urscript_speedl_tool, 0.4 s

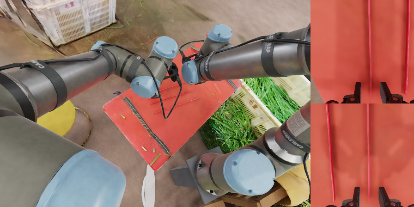R 312 687 463, 0 100 0, -40 0 92, 30. L 96 683 366, 0 100 0, 40 0 -92, 30. Camera 1075, 16 90 41, 98 -18 0

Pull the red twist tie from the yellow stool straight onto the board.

speedl(in_tool([-0.006, -0.002, -0.102, -0.01, 0.01, 0.00]), a=5) # right
rq_move(121) # right
speedl(in_tool([-0.007, 0.000, -0.099, 0.00, 0.00, 0.00]), a=5) # left
rq_move(121) # left
